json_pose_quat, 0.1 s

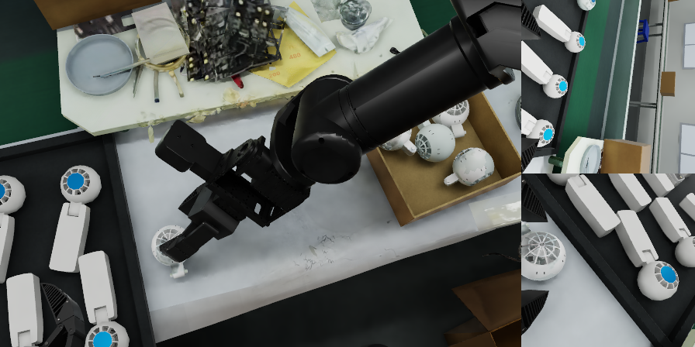R 450 13 65, 25 58 -78, 52 -76 -39, 70. L 474 224 200, 94 -14 -30, -14 -99 2, 94. Camera 233 21 889, 24 -19 -95, -61 -79 0
{"right": {"position": [0.450, 0.013, 0.065], "rotation": [0.264, -0.916, -0.225, -0.203], "gripper": 0.070}, "left": {"position": [0.474, 0.224, 0.200], "rotation": [0.049, 0.805, -0.053, 0.590], "gripper": 0.094}}

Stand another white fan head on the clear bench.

{"right": {"position": [0.451, 0.007, 0.075], "rotation": [0.265, -0.916, -0.223, -0.203]}}
